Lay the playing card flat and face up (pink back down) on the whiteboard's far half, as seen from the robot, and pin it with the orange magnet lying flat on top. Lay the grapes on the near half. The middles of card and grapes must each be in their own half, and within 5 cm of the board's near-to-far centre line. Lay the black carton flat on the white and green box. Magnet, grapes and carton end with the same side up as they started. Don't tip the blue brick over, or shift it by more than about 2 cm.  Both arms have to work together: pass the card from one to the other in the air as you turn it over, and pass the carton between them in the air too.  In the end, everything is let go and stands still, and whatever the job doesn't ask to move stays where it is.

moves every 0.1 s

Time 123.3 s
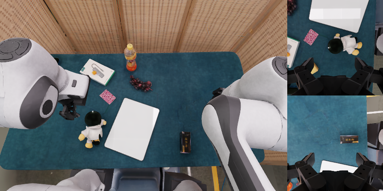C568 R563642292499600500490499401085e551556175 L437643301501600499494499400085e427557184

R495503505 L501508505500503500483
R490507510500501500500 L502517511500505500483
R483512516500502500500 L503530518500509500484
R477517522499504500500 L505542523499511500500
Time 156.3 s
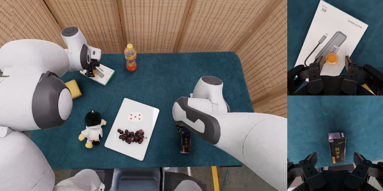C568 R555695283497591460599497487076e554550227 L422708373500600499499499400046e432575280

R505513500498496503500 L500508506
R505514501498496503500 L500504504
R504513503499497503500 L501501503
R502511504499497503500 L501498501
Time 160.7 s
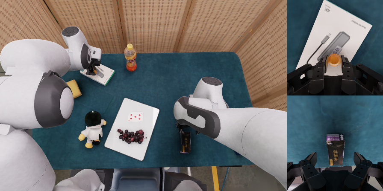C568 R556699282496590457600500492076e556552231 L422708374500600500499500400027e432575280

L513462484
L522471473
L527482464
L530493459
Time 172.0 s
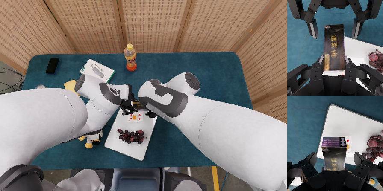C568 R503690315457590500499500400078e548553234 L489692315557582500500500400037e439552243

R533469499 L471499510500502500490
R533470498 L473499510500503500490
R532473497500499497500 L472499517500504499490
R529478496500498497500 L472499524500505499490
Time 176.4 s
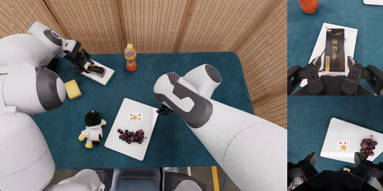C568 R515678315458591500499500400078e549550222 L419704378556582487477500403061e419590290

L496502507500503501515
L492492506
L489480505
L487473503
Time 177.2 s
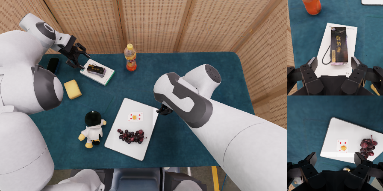C568 R515678315458591500499500400078e549550222 L414697382556582487474502404070e416591290

L495482495
L496483494
L496484494
L495484494
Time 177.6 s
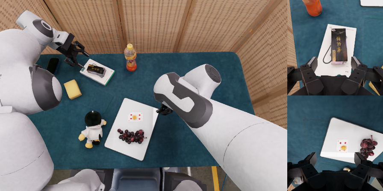C568 R515678315458591500499500400078e549550222 L413694382556582486474502404070e416590290

L495484494
L496486494
L498489494
L499491493
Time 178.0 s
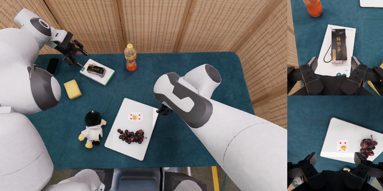C568 R515678315458591500499500400078e549550222 L412692383556582487474502404070e415590289

L500492493
L500493493
L500493494
L500495495
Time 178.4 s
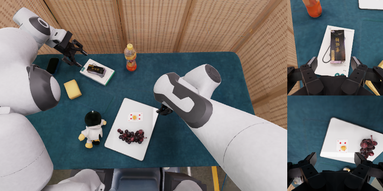C568 R515679315458591500499500400078e549550222 L412691382556582485474500403070e415589289

L500498496
L501500496
L502502497
L502502497
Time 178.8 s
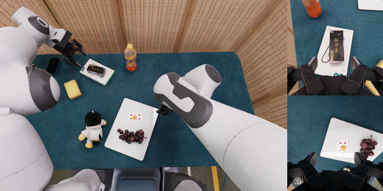C568 R515679315458591500499500400078e549550222 L411690381556582485475499403070e416589289

L502502498
hold
hold
L499500502
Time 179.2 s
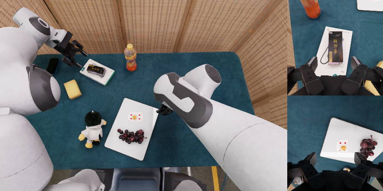C568 R515678315458591500499500400078e549550222 L412690380556582484475499403070e416588289

L499500502
L499501502
L499501502
L500501502
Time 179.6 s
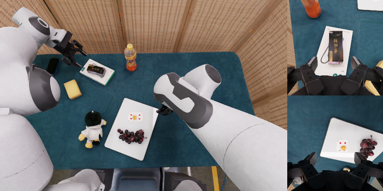C568 R515678314458591500499500400078e549550222 L412690381555582485475499403070e416588288

hold
hold
hold
hold
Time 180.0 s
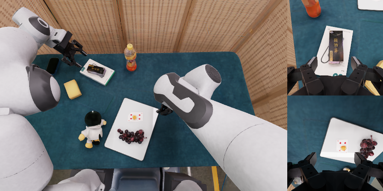C568 R515678314458591500499500400078e549550222 L412690381555582485475499403070e416588288

hold
hold
hold
hold
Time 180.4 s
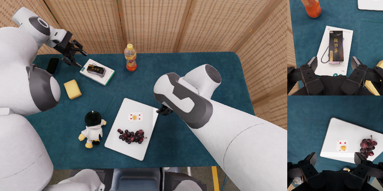C568 R515678314458591500499500400078e549550222 L412690381555582485475499403070e416588288

hold
hold
hold
hold
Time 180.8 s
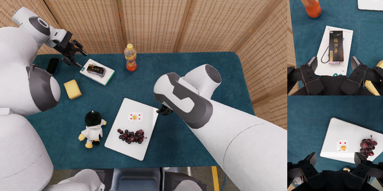C568 R515678314458591500499500400078e549550222 L412690381555582485475499403070e416588288

done
